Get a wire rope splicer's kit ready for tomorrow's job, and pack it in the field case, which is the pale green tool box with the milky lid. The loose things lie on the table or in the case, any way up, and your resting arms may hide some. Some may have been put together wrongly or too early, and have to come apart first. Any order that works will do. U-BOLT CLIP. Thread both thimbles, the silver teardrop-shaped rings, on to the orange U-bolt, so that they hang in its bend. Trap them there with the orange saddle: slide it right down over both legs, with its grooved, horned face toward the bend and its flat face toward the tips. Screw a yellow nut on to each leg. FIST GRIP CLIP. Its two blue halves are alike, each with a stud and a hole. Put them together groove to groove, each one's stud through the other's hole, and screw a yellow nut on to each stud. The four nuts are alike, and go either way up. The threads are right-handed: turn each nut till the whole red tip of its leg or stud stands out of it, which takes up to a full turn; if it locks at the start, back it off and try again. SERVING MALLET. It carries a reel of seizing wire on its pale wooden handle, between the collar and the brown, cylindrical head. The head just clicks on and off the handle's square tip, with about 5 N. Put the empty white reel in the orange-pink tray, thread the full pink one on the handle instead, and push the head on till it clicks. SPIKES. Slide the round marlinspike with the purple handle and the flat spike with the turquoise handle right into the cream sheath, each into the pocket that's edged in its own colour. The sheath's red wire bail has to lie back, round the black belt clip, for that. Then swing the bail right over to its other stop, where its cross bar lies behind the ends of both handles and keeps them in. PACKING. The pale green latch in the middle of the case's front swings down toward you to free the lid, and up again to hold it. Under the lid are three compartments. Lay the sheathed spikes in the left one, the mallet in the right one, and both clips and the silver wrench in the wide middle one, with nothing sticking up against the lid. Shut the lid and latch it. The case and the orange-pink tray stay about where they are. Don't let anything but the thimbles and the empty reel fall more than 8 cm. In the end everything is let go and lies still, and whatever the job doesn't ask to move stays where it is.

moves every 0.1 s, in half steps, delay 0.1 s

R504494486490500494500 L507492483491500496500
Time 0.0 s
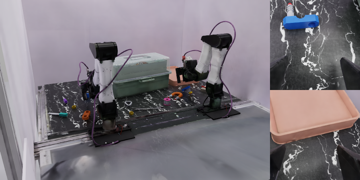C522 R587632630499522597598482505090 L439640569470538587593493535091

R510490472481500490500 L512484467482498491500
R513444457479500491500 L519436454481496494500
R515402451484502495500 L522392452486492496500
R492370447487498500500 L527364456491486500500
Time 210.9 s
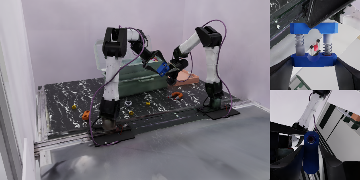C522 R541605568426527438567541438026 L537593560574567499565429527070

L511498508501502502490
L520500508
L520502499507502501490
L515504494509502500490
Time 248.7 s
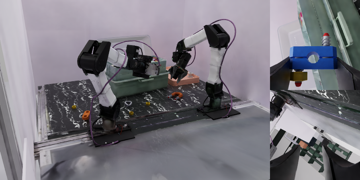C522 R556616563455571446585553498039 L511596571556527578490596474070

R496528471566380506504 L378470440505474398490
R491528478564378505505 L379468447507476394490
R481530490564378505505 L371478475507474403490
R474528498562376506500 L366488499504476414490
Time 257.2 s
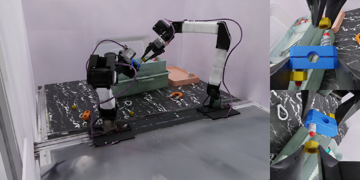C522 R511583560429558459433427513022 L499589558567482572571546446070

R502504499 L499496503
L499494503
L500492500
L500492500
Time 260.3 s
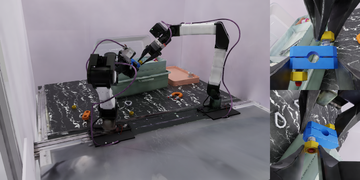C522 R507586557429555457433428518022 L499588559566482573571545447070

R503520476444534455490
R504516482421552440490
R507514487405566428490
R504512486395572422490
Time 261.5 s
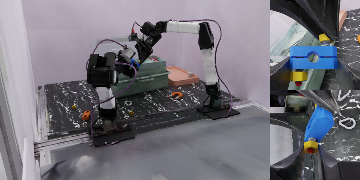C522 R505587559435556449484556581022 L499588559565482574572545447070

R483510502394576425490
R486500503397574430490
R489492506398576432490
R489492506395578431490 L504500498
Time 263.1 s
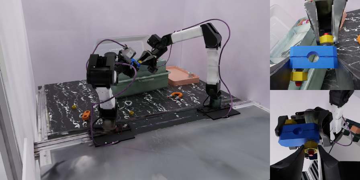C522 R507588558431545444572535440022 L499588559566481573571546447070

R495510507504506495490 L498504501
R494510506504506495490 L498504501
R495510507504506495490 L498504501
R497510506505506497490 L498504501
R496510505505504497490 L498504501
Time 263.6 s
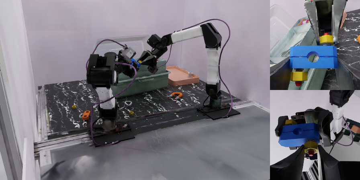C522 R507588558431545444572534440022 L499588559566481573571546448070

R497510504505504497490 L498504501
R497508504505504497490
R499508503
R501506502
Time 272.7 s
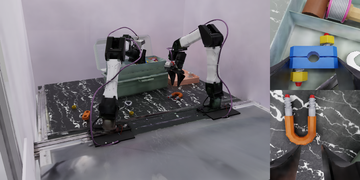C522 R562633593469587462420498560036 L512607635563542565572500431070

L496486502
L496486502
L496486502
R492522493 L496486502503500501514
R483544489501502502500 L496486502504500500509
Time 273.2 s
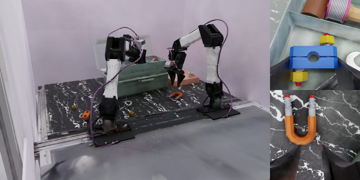C522 R562633593469587462420498560036 L512607635563542566572500431070

R479562482501502502505 L498488501504500500508
R477566483502500504505 L498492501
R474556485502498504500 L498464501
R474548489503498505500 L500436500504500500500
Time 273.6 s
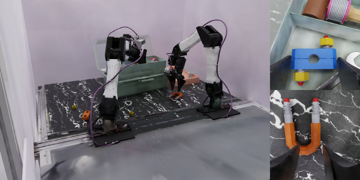C522 R562643590470587461421501562041 L512606635563542566572501431078

R478538489 L498392501516500496500
R484528486500498504500 L497368499526500493500
R486512499 L487400471511490494500
R487498509503496505500 L481426451495482498500
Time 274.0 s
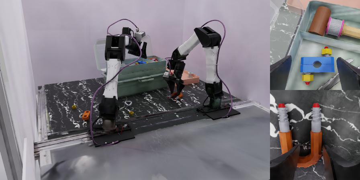C522 R562647589470587461422501562041 L512589635563534570572507431078

R486498508503496505500 L469444412474468502500
R486498508503496505500 L457466380455454506500
R486498508502496504500 L454486354446446506500
R486498508 L454498345444442505500
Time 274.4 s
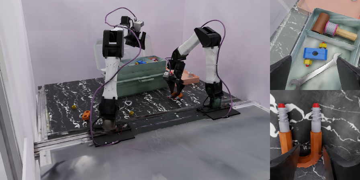C522 R562647589470587461422501562041 L507573622550539577582506444078

R486498508 L454532345444440505494
R488498507503498505500 L450562350444438505494
R488498507505498504500 L450602359443440503494
R489498506505498504500 L455620368446442504500
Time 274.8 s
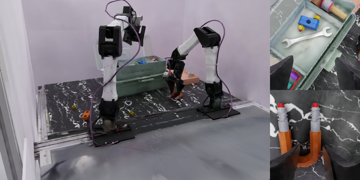C522 R562647589470587461422502562041 L502570598530554579594499465072

R489498506505498504460 L459634384452446503500
R491498505503498505460 L463638397458450502500
R496498500501498502473 L468646406462454502500
R500498496500498500480 L468648410467454502500
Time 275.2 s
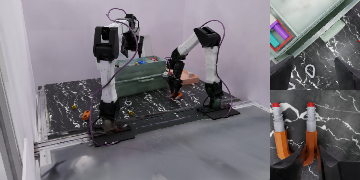C522 R560647590469587462421499562022 L497587579514569571599495485071

R500498496500498500480 L474650417470458503500
R501498497500498500480 L477650422471462502500
L479650430474464502500
L480652432475466504500
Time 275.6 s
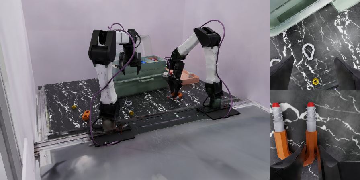C522 R560647590469587462421499562022 L494608565502580560600496501071

L483642446478472505500
L484628461482478505500
L487592484490484503500
L492568498495488503500
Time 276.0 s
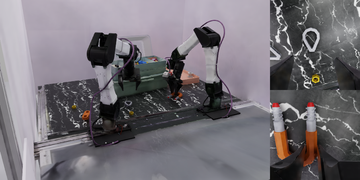C522 R560647590469587462421499561022 L492626556496585552600499509071

L495546503495490503500
L494540501493492504500
L490540494491492505500
L488540490489492506500
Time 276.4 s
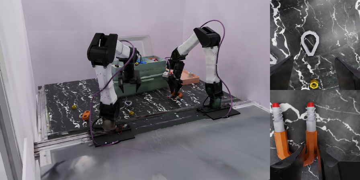C522 R560647590469587462421499561022 L493627558497584554599497510071

L489540488489492506500
L488540486488492507500
L490536485489494506500
L493522490493496504500
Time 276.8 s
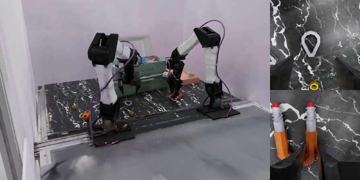C522 R560647590469587462421499561022 L492631557494586551599499513071

L495508496
hold
hold
hold
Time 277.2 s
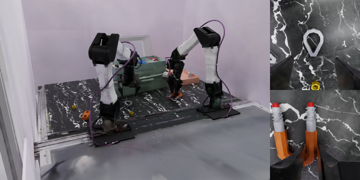C522 R560647590469587462421499561022 L491632557493586550599500514071

R500498500500502500504 L501512515504502498500
L503526530507502496500
R500498500500502500514 L502544533505504497500
R500498500500502500508 L499552532
R500498500500500500506 L496550527
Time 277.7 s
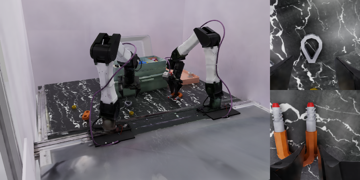C522 R560647590469587462421499561027 L492637559493586551599500514071

L499546523504504498500
R492494498501502502500 L501536515501506497500
R486490494505502504500 L503528510
R489496492501502502500 L501514506499506498500
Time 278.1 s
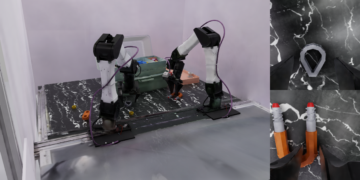C522 R560647590469587462421498561030 L491645561492586550599501514071

R495504491498500501500 L501506502
R501510493
R503512494
R503512494
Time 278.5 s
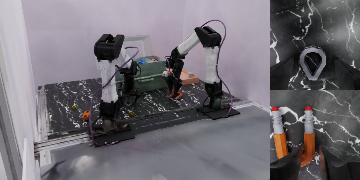C522 R559645589469588463420497560030 L491646561492586550599501514071

R503512494
R503512494
R503512494
R503512494495502498471 L503500501500502500460
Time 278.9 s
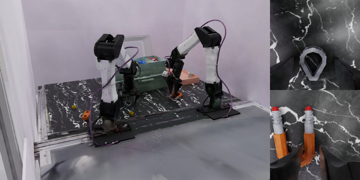C522 R559645589469588463420497560030 L491646561493586550599500512071

R503512494496502497471 L503500501500500500460
R502512495496502497482 L502500499500500500460
R503510496496502497484 L502500499500500500460
R503510496496502497484 L502500499500500500460
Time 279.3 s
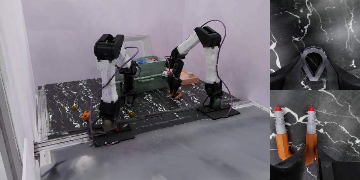C522 R558646589468587463421497561017 L491646561494586550599500512043

R503510496496502497484 L502500499500500500460
R503510496
R503510496
R502510495
R503510496
R503510496
R503510496
R503510496
R503510496
R503510496
R503510496
R503510496
R502510495
R503510496
R503510496496500497506
R503510496
R503510496496500497514
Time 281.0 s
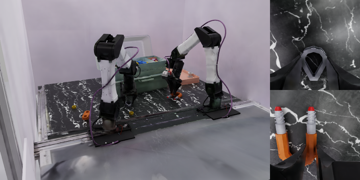C522 R558646589468587463421497561017 L491646561494586550599500512043

R503512496496500497508
R503510496497500499505
hold
hold
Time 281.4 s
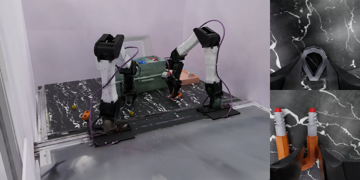C522 R559647589469587462421499561025 L491646561494586550599500512043

hold
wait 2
R502498499502500499476
R502498499502500499476
R505498497501500497484
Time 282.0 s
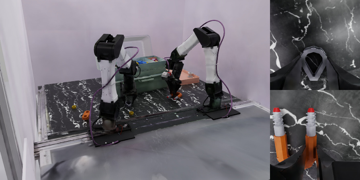C522 R558647589468587462421498561017 L491646561494586550599500512043

R505498497501500497484
R505498497501500497484
R505498497
R505500497
R505500497
R505500497
R505500497
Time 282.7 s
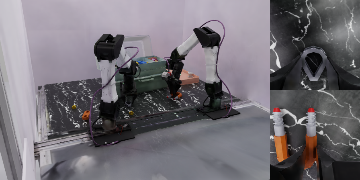C522 R558647589468587462421498561017 L491646561494586550599500512043

R505500497
R504500498
R504498498
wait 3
R493468499497504504490 L502466504504500498490
R484438500496510509490 L506434508507498496490
R459418483489530531490 L529408496513502486490
R429402477489548556490 L553386490523506474490
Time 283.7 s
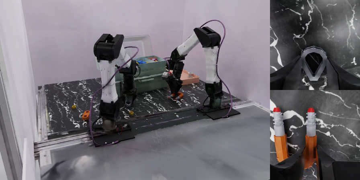C522 R560645586470587460423503564017 L491642561494586550599500512043

R397388469484558581490 L568382480529508464490
R381386464475558593490 L573386470529510457490
R366390478469546596490 L573392470530512455490
R359388491466534597490 L574396472529512453490
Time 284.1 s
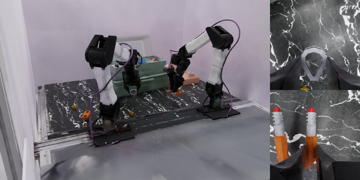C522 R553634577437571467446491584017 L500623558510575566598481507043

R358396501463516592490 L576396480528514455490
R362400508463504588490 L578392488528516455490
R370402519468492580490 L584396512527516456490
R381408527473482573490 L591396535526516459490
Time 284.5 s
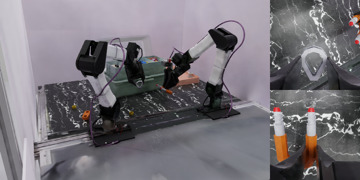C522 R540630575418546466459495591017 L507612555524564573594466499043

R408418524484480560490 L588416551522512465490
R431422519493480551490 L585432557521512471490
R452424512505482543490 L562462544514508479490
R466430509510484536490 L542480532510506485490
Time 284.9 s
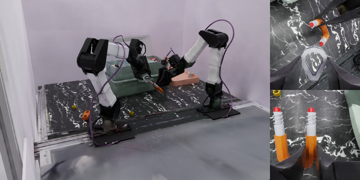C522 R529626578412524460459502591017 L518607560535557575589455493043

R476442506511486530490 L530474523511504487490
R480452506511486526490 L525468516512504489490
R482456505512488523490 L522468511510504490490
R484460504512488523490 L519472510509504491490
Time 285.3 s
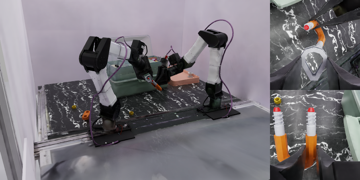C522 R528624578411521458458500591017 L519606562536555575588454492043

R485462506511490521490 L516474509507504492490
R486468508511492517490 L516474509507504492490
R489476508509494513490 L515476508507504492490
R491482509506496508490 L513480507506504494490
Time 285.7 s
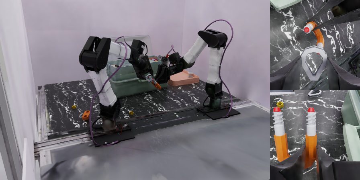C522 R527621577412516455454495589017 L520605563537553576587452491043

R493488508506500506490 L510484506504504495490
R497494506 L506488503
R500500504 L503494501
R501504502
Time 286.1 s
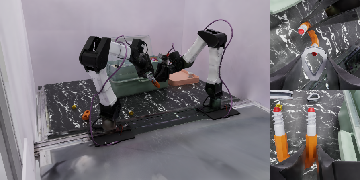C522 R525619579412514454453490588017 L522603563540551576586450488043

R503506501
R503506501 L497502499
R503506501 L497502499
R503506501
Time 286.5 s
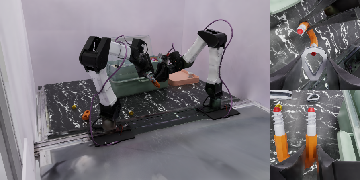C522 R525619579412514454453491588017 L522603563540551576586450488043

R503506501 L497502499
R503506501
R503506501
R503506501
R502506499
R502506499
R502504499
hold
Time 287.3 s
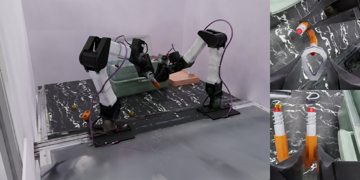C522 R526619579412514455454492588017 L522603563540551576586450488043

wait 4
L505512502504502498490
L514524504507506496490
L513532507507504496490
L513540507
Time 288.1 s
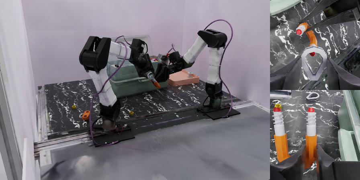C522 R526619579412514455454492588017 L522604564540549577585449487043

L516540509502502499490
L520534512
L523536513
L523542513
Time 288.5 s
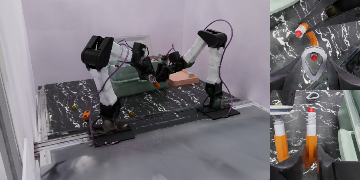C522 R526619579412514455454492588017 L525608565542549576585449486043

L523544513
L521546514
L516544512
L512540510500496500490
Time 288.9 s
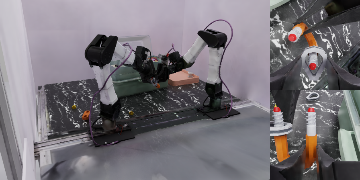C522 R526619579412514455454492588017 L528613567543550575585450485043

L509520509502496499490
L508500511504496498490
L505494509505496497490
L503494510504496495490
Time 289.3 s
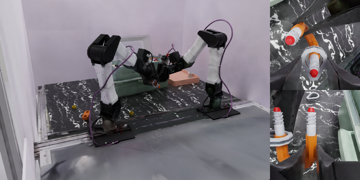C522 R526619579412514455454492588017 L530617568542551575586450485043

L505494509504496495490
L504494507504496495490
L504496507
L503496505
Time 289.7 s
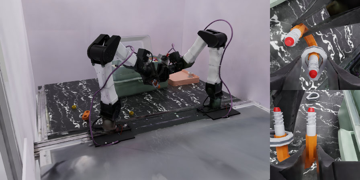C522 R526619579412514455454492588017 L530616568542549576585450485043

L500498504
L499502503
L498506501
L499508498
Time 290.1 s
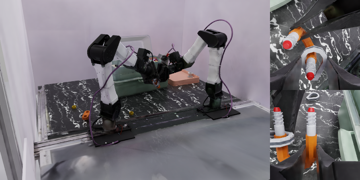C522 R526619579412514455454492588017 L530615569542547577585449485043

L498508496
L497508495
L497508495
L499504498
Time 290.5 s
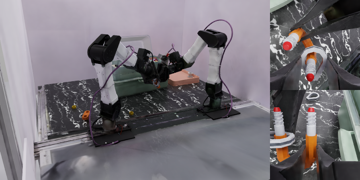C522 R526619579412514455454492588017 L530615569542547577585449485043

L501496502500500500490
L503490505
L504484507504498498490
L505480509504498498514
L506476511505498497510
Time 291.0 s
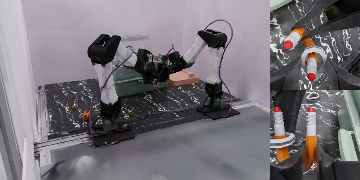C522 R526619579412514455454492588017 L530615569542548578585449486043

L504486507504500498510
L503496501500502500500
L489486479498500501500
L474476459
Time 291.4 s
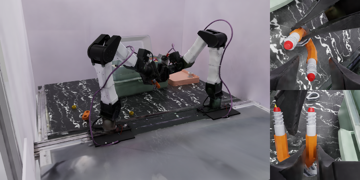C522 R526619579412514455454492588017 L530615569541547578585449486053

L458472443492496502500
L449472434490492503500
L431474446482478505500
L413484456474468507500
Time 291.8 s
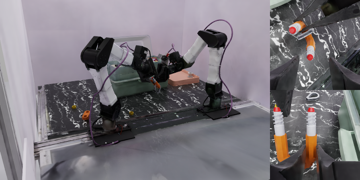C522 R526619579412514455454492588017 L525607562540546579584447488053

L393500457460456510500
L384498457454448511500
L362512458443432512507
L346534448433422515507
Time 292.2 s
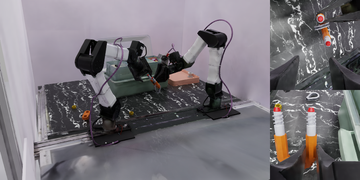C522 R526619579412514455454492588017 L512606558522560577585449515054

L335556445429418515509
L336568442429418515505
L342576441431422514506
L349574442435424514500
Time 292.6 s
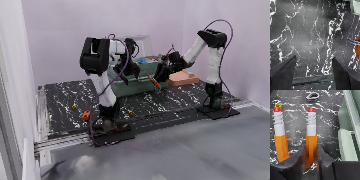C522 R526619579412514455454492588017 L489614555491581557571465561064

L357568444439428512500
L361564447441430513500
L389558453451446510500
L414554457461458507500
